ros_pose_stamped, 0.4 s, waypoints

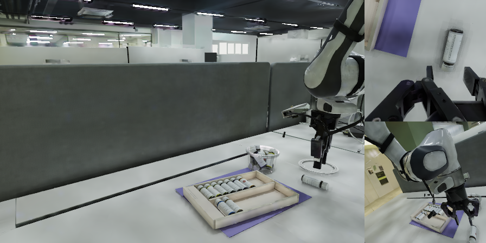R 481 -244 89, 0 0 -100, 20 -98 0, 41. Camera 150 503 393, 80 -55 -23, -57 -82 -2
pose: {position: {x: 0.4815, y: -0.2445, z: 0.0891}, orientation: {x: -0.995, y: -0.099, z: 0.001, w: 0.000}}
gripper: {position: 0.0414}

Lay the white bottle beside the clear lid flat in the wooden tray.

pose: {position: {x: 0.4999, y: -0.2594, z: 0.0695}, orientation: {x: -1.000, y: -0.023, z: -0.001, w: 0.000}}
gripper: {position: 0.0421}
